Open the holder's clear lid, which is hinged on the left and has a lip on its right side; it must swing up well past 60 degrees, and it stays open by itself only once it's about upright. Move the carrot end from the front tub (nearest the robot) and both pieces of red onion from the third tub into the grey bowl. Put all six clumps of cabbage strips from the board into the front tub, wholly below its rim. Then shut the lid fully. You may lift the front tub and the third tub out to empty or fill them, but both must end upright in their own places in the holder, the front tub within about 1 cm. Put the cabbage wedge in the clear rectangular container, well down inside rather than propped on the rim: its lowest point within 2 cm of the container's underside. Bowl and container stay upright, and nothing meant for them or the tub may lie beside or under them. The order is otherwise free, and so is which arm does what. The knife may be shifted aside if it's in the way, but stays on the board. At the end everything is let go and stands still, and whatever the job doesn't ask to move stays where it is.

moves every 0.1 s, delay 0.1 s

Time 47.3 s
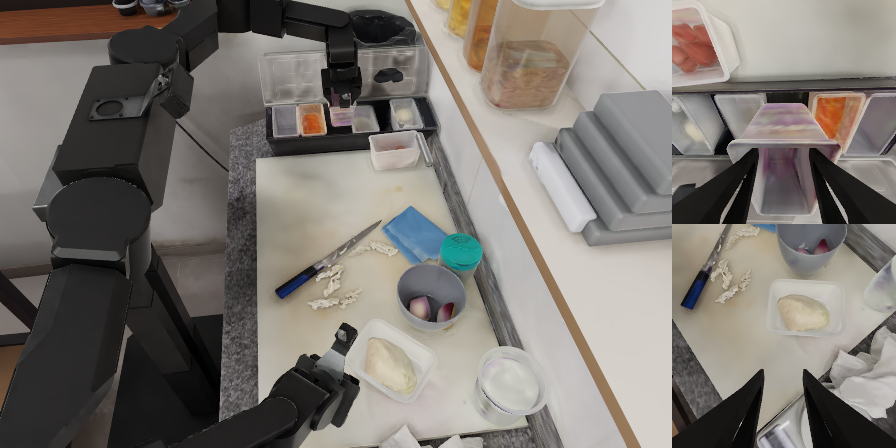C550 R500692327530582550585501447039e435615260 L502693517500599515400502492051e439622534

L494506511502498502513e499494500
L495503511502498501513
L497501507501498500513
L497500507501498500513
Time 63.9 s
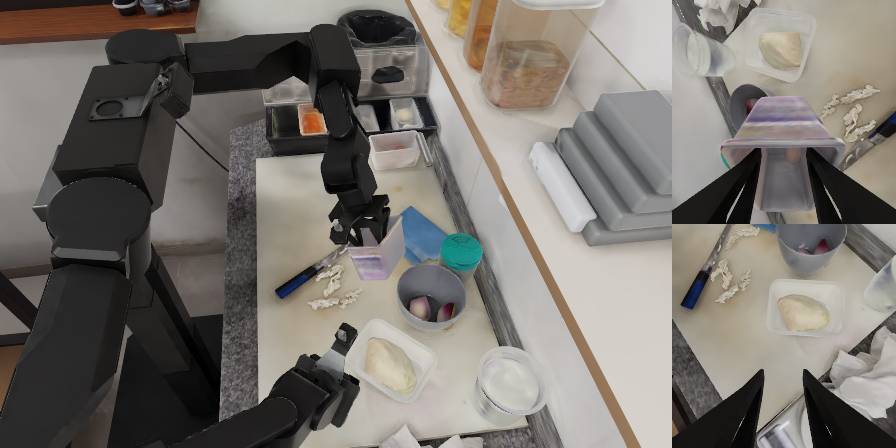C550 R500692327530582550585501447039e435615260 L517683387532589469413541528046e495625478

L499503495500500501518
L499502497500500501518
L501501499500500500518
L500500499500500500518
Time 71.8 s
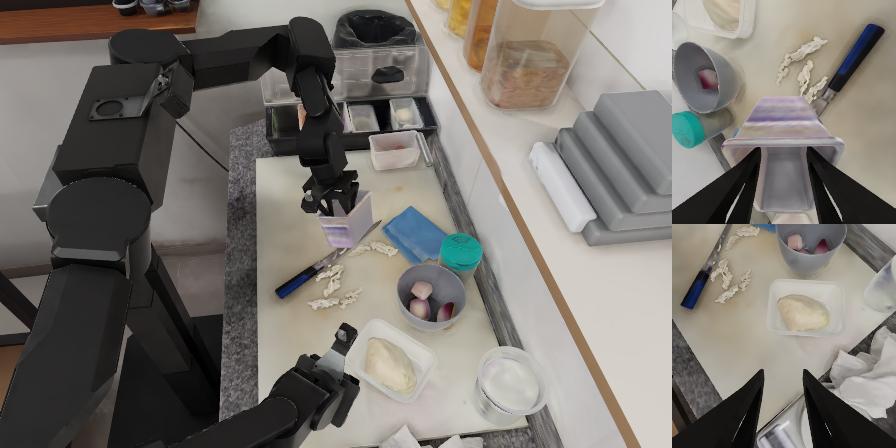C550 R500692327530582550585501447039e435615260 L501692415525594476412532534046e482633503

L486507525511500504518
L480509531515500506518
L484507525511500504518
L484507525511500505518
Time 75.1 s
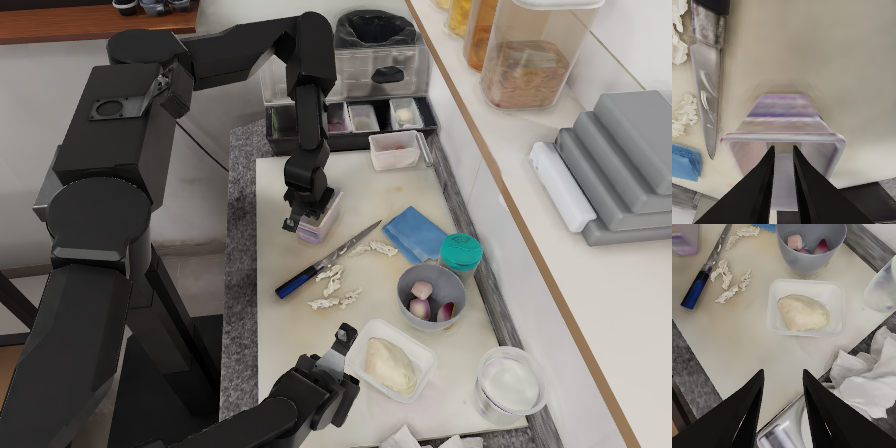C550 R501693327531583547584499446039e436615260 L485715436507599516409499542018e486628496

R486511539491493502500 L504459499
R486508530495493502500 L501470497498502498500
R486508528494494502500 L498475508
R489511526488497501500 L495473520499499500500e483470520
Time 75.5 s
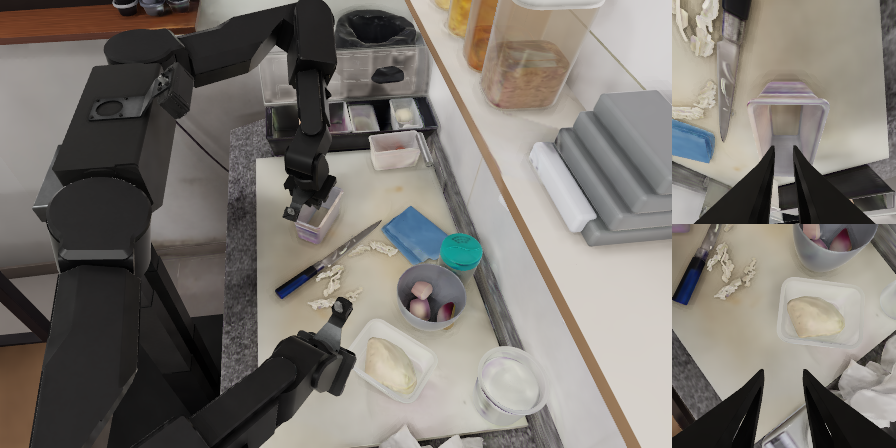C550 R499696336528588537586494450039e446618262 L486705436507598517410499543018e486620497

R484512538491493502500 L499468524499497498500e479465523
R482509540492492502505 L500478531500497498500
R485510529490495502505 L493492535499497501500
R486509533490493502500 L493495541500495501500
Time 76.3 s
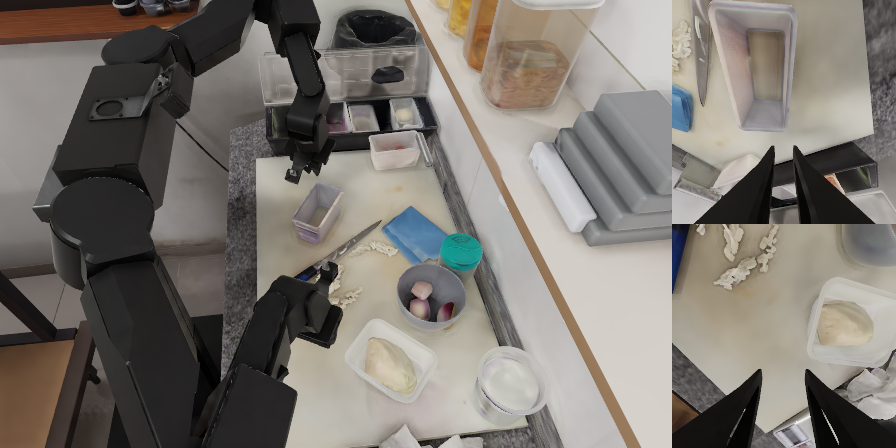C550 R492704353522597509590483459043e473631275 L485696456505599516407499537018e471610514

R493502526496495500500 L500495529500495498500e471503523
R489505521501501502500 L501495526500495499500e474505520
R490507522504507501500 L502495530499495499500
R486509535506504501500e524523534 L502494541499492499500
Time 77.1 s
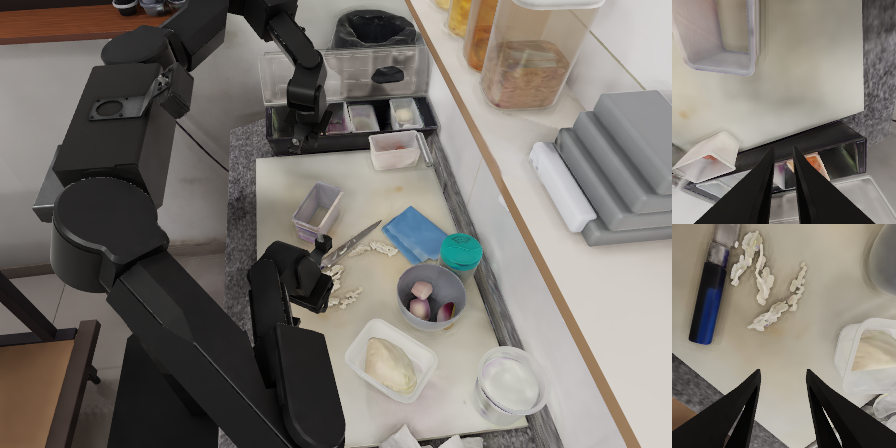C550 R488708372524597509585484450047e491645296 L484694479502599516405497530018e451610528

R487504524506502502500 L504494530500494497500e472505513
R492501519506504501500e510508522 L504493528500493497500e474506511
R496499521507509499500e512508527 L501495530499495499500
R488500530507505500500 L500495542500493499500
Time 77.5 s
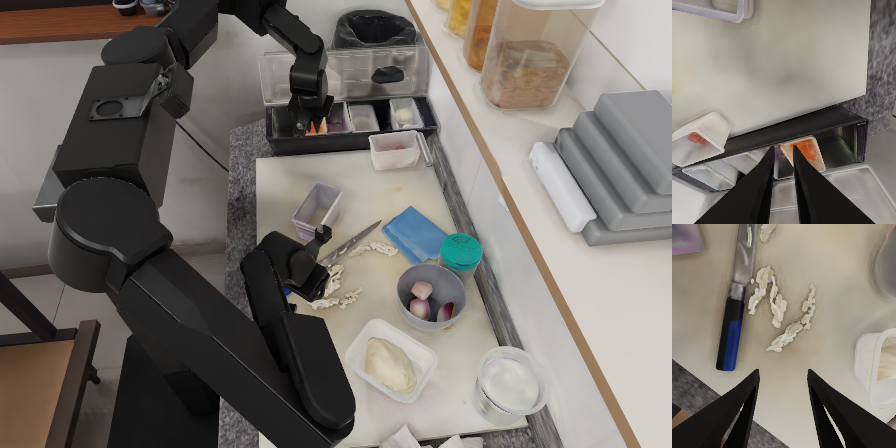C550 R486709381525596515579489440048e495653305 L485692491503598517403498526018e441610532

R491499522506502500500 L501495529499494499500
R490503516505504501500 L502494528500494498500
R494502518506508500500e505512526 L502493531500495498500
R489503525506505501500e507514532 L501492536500493497500
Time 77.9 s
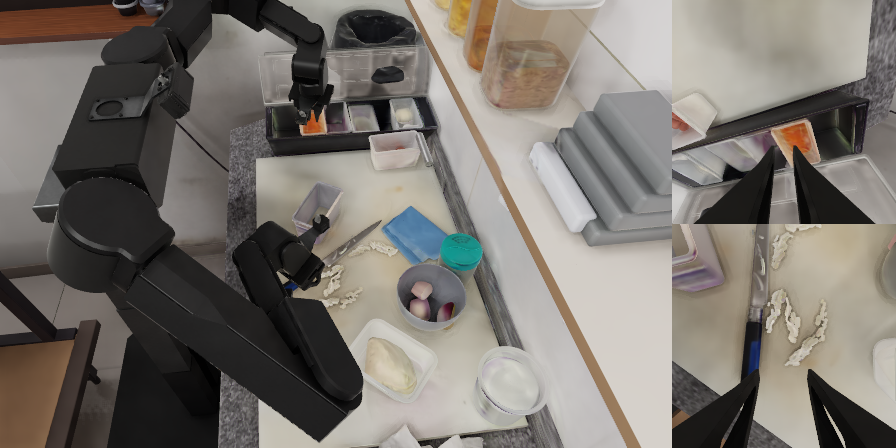C550 R484708390529593522573494432048e498658315 L484692502501599517402497522018e434611535

R490503521505503501500 L502492531500494497500
R495510511503502500500 L502494516499496498500
R498515506501502500500 L503495508500497498500
R500515504 L501496504
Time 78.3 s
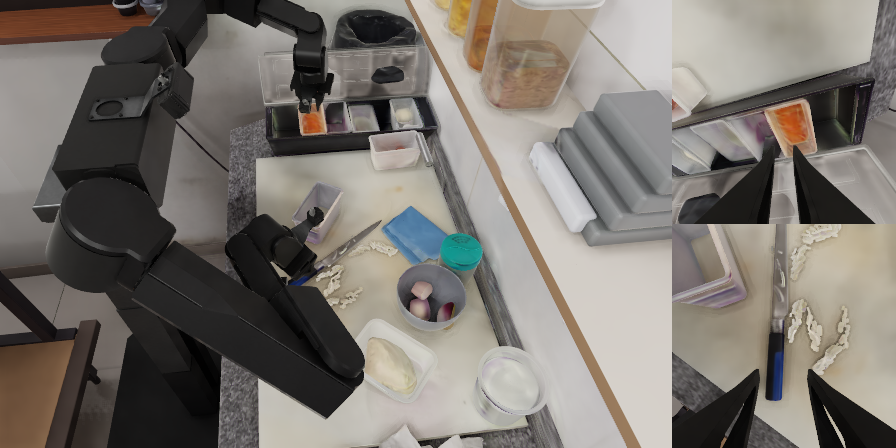C550 R480710397528592527570499428048e498663324 L484691510501599517401498517018e429611536

R500511505501501500500 L501496503
R500509504 L501496503
R500508503501502500500 L500496503
R501508504 L500497503
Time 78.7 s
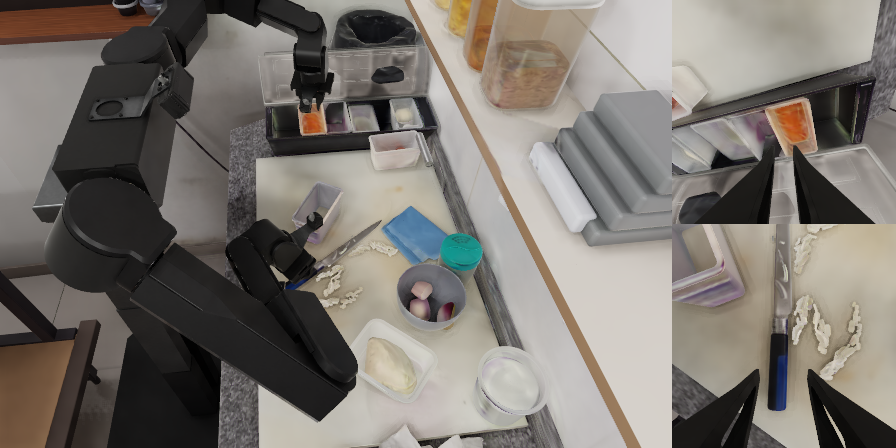C550 R480715398528592527569500428048e496668324 L485690511501598517401499516018e429611536

R500508504 L500498502
R500508504501501500500
R500505503e494509498
R500503501
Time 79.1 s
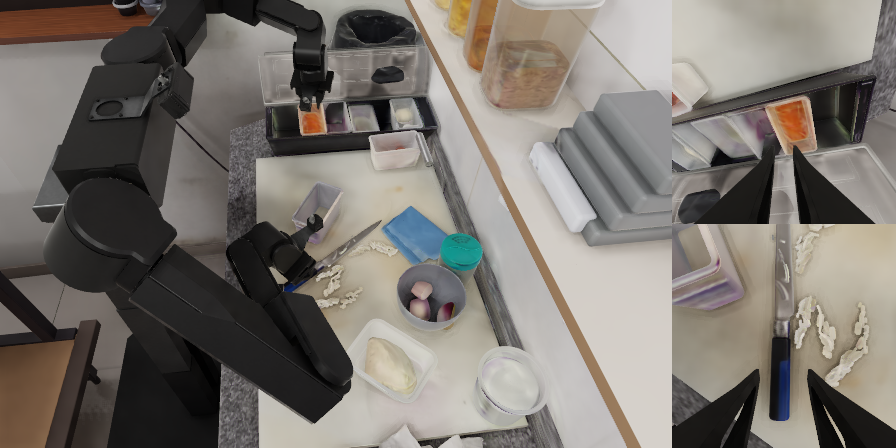C550 R480717399529592528568501427048e495670324 L485690511502598517401499516018e428611536

R502500500
R503500499
R502500499
R503500499
R502500500
hold
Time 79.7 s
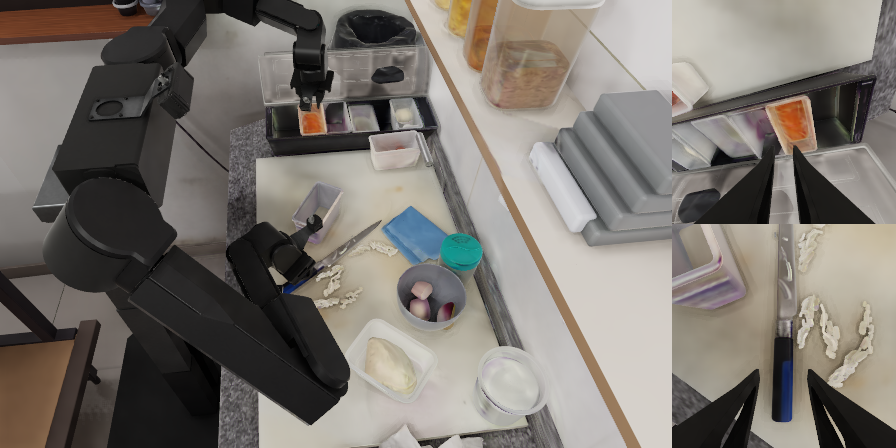C550 R480717400529592528568501427048e494672323 L485690511502599517401500516018e428611536

hold
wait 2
R500510502
R499520504
R496524501
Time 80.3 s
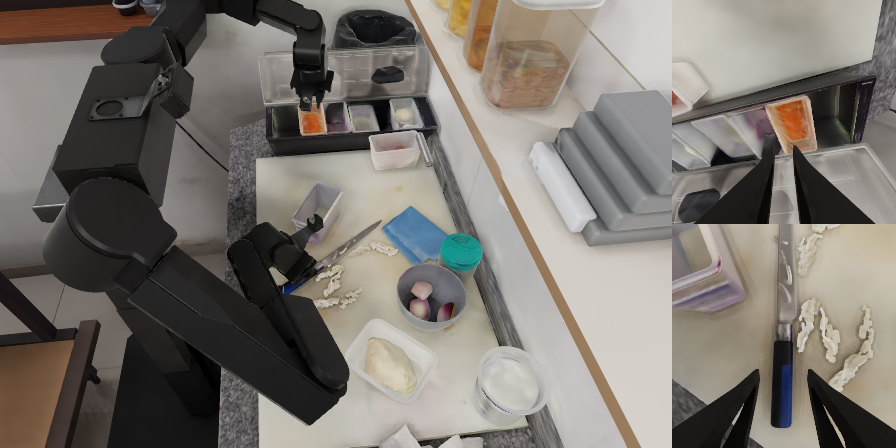C550 R480719400530591529568500427048e493672323 L485690511502599517401500515018e428611536

R496521499
R499513499499501501464
R499509498499501501464e490510495
R499505499500500501479e492508495
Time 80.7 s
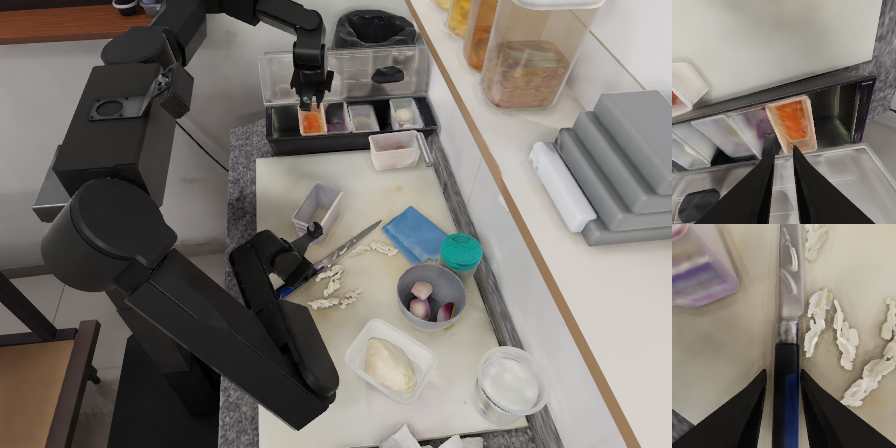C550 R480725401530591528568500427030e490677323 L485690511502599517401500515018e428611536

R498504497500501501488
R499503496499501501488
R499503496499501501488
R494499502499499501490
R489496508
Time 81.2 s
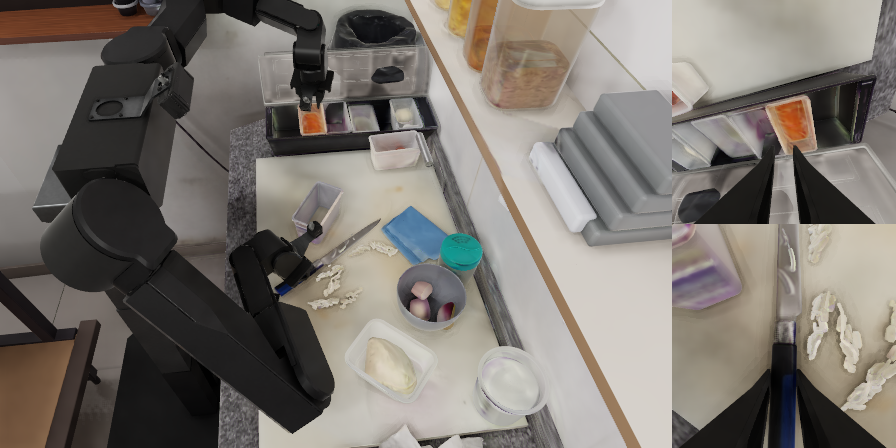C550 R480725402530591529568501427025e488679323 L485690511502599517401500515018e428611536

R484497515499496500490
R481498521501494500490e501509525
R489500514501496500490e497509513
R495504506
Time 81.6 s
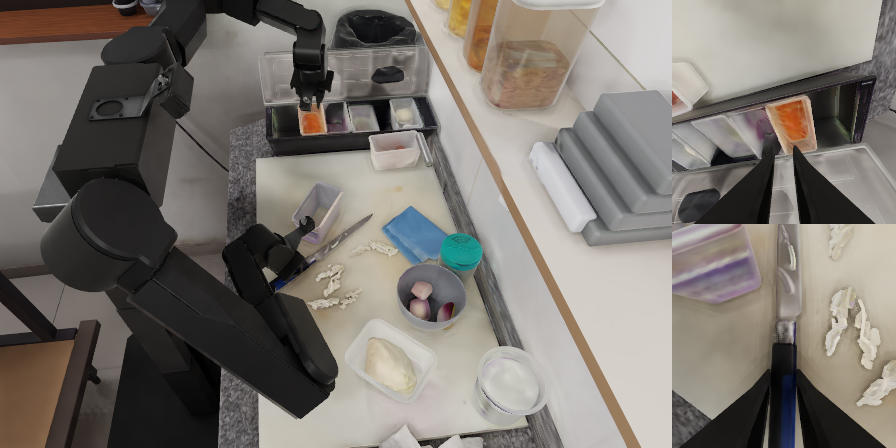C550 R475725405529592528570500429025e489680328 L485690511502599517401500515018e428611536

R498503503501500500522
R498503502500500500522
R497501502500500501516
R499496503
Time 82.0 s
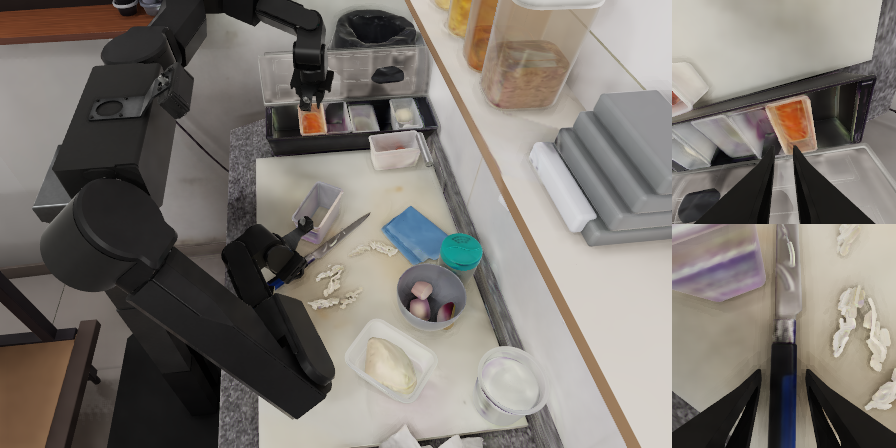C550 R475726406529592528570500429045e489681329 L485690511502599517401500515018e428611536

R500476501501501500500
R502456500501503499500
R503460508504499497500
R497481511504495499500
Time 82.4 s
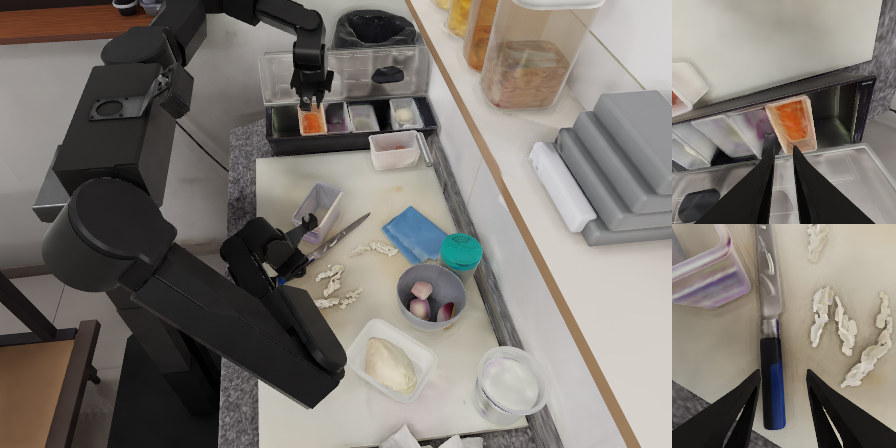C550 R477718404531592525565499424046e493676332 L485690511502599517401500515018e428611536

R492499502
R495500501
R498499501
R498498501
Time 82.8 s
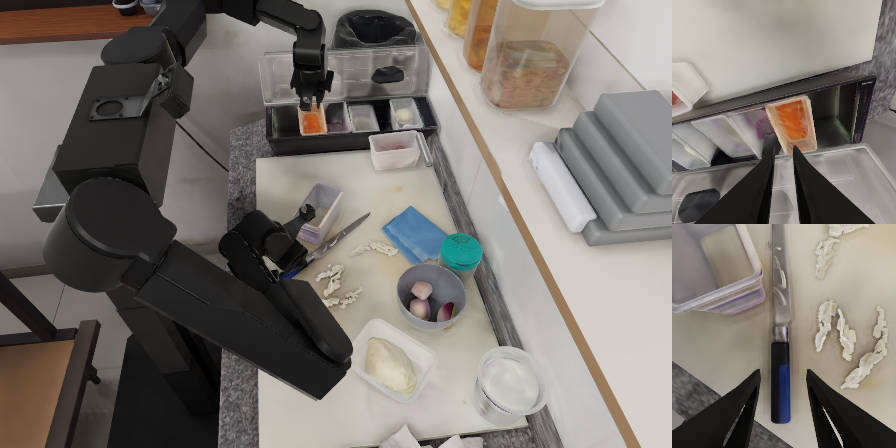C550 R476716405530591528568500426046e495674333 L485690511502599517401500515018e428611536

R498499501
R498499501
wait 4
R513498493500499499500
R526497485
R537496476501502498500
R536496477
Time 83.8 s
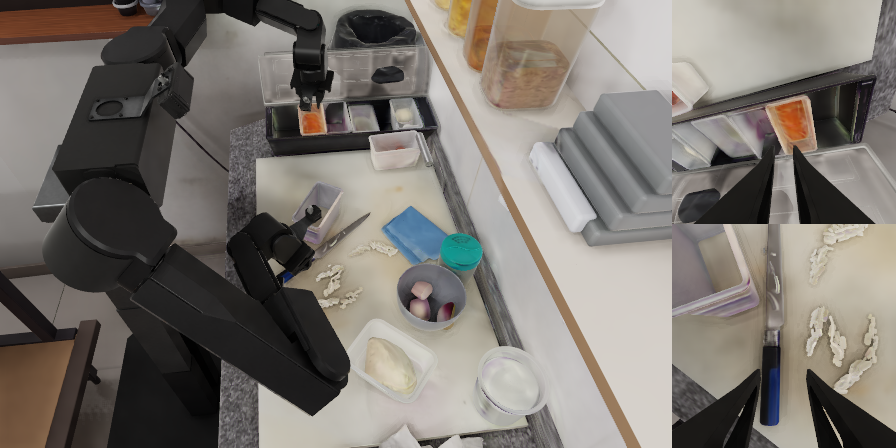C550 R481715403529591529570501429046e493672325 L485690511502599517401500515018e428611536

R535496479501501498500
R536497480501500497500
R539498476
R539499477499501498500
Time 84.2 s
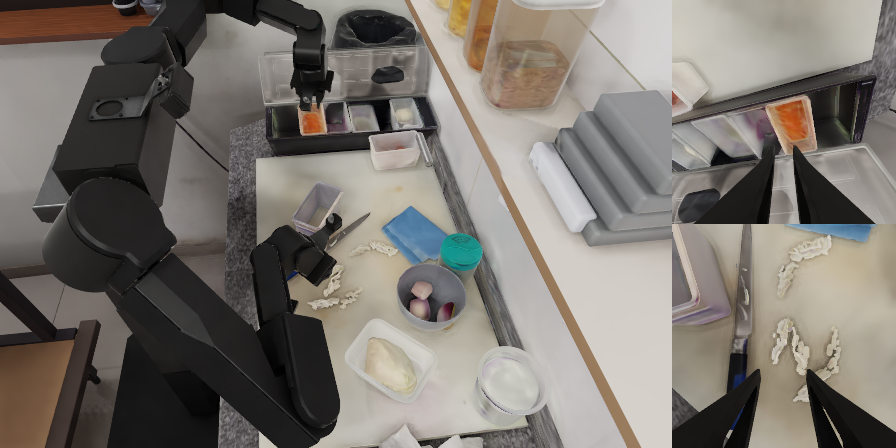C550 R492713396528590533573503431046e489667308 L485690511502599517401500515018e428611536

R538497480500501497500
R532496483499503496500
R522505489499502497500
R513512495
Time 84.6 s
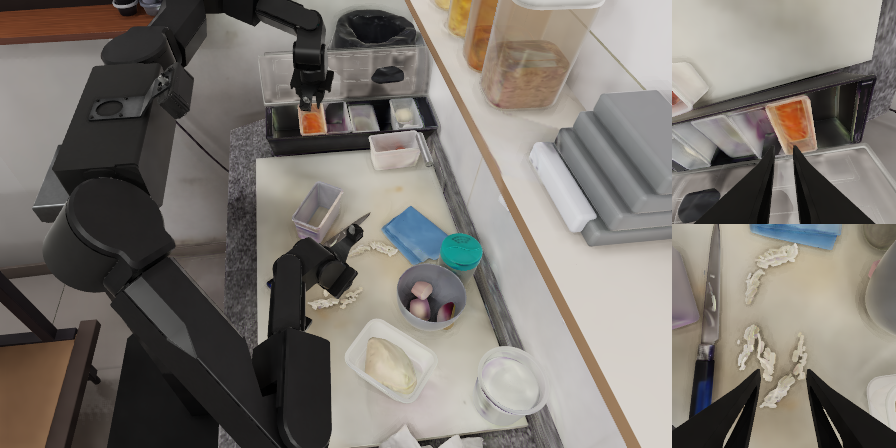C550 R502713390530589534573502432046e486663300 L485690511502599517401500515018e428611536

R512515492
R508515491
R507513492
R506511493
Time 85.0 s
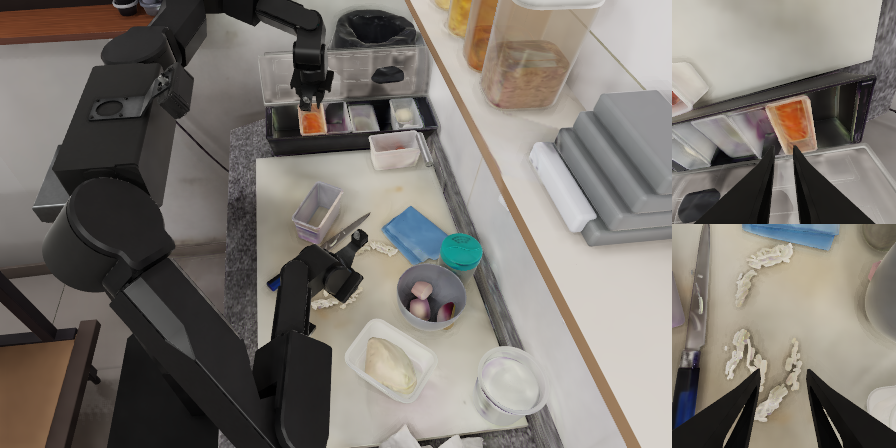C550 R505717390531589535573501432046e486663299 L485690511502599517401500515018e428611536

R506511494
R506511494
R506511494
R505509494
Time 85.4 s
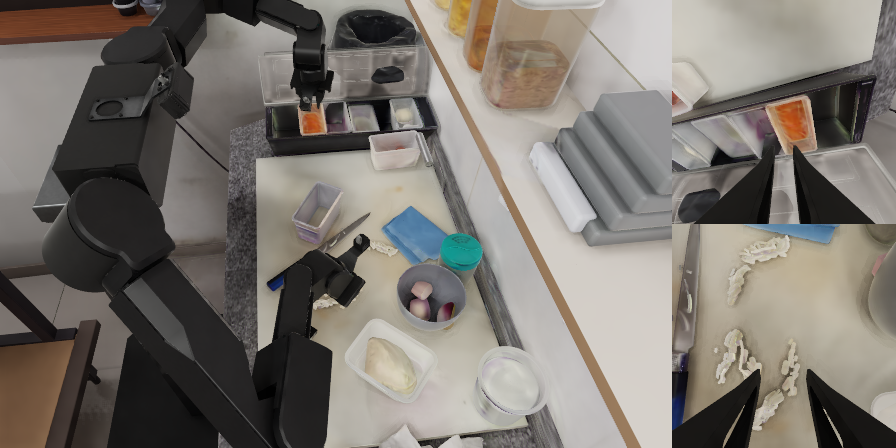C550 R506720389531589535573501432046e485664299 L485690511502599517401500515018e428611536

R504506494
R503504495
R503503495
R503503495
R502503495
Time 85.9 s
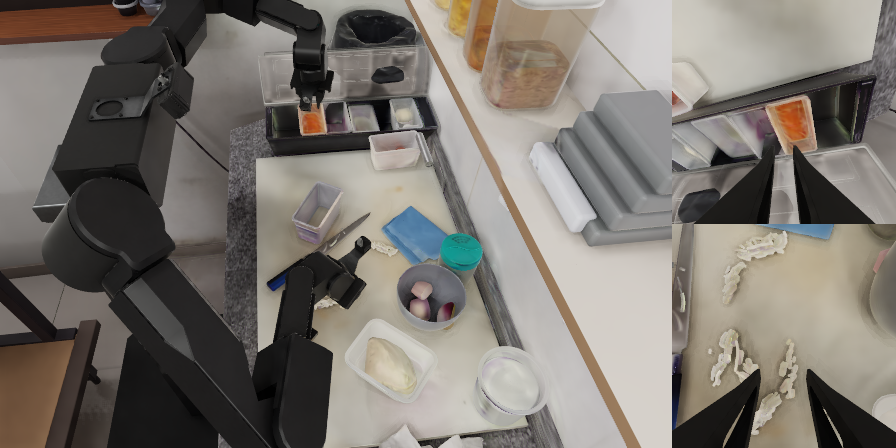C550 R506721389531589534573501432046e485664298 L485690511502599517401500515018e428611536

R502502497
R501501499
hold
hold
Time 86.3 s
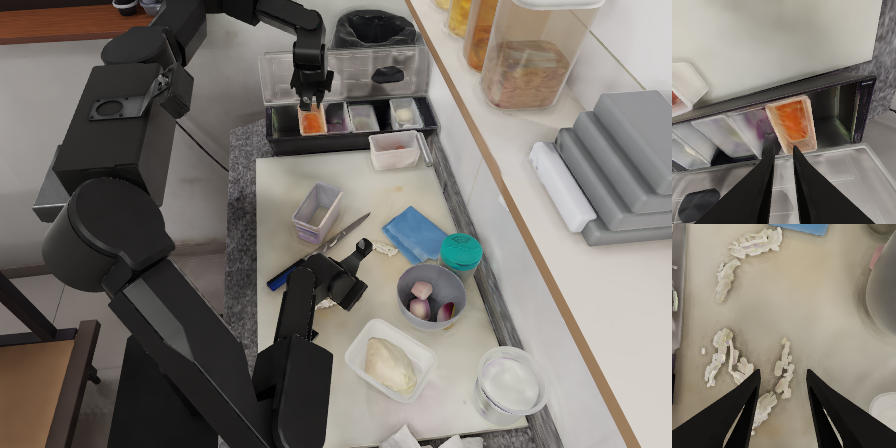C550 R507722388531589533573501431046e484664298 L485690511502599517401500515018e428611536

hold
R500507500
R499515500
R498517500
R497515501
R499509502
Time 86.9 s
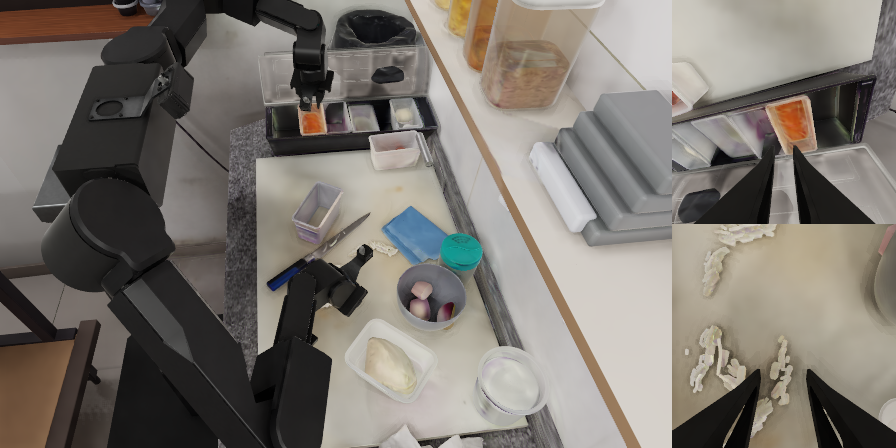C550 R507726387531589533572501430046e483665298 L485690511502599517401500515018e428611536

R499506503
R498505503500499500495
R498505503500499500495
R497505503500499500490
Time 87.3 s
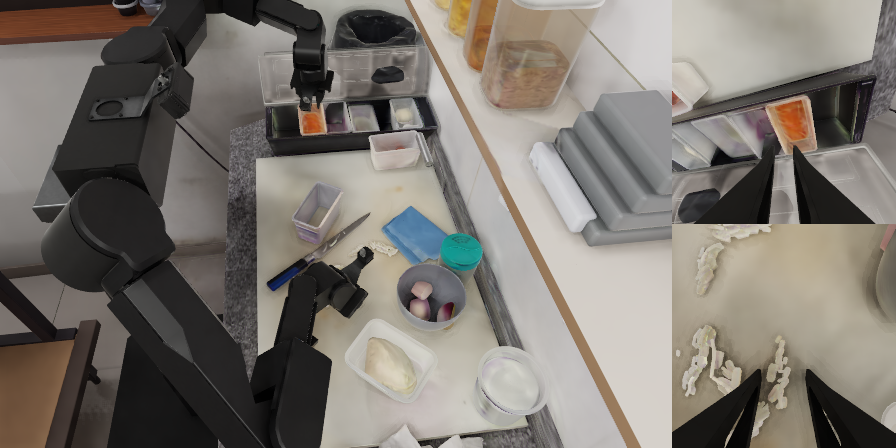C550 R508727386532589533572500430043e483666298 L485690511502599517401500515018e428611536

R496504504500498500490
R495505505500498501490
R495505504500499501490
R495504504500499501490
